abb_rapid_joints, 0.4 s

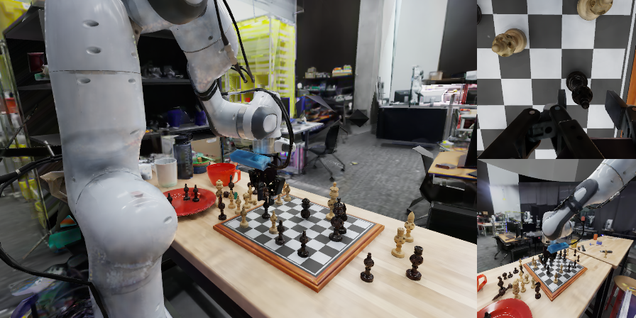R joints -1 0 15 -137 1 139 14, 478 129 81, 0 2 -100, 0 100 2, 42. Camera -100 -405 431, 64 73 -26, 75 -66 -3
MoveAbsJ [-0.6,0.0,15.2,-137.2,1.5,138.7,13.6], vmax, fine, tool0;
g_MoveTo 41.6;

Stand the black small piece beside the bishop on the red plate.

MoveAbsJ [-0.4,2.9,15.1,-137.8,-1.0,141.9,15.4], vmax, fine, tool0;
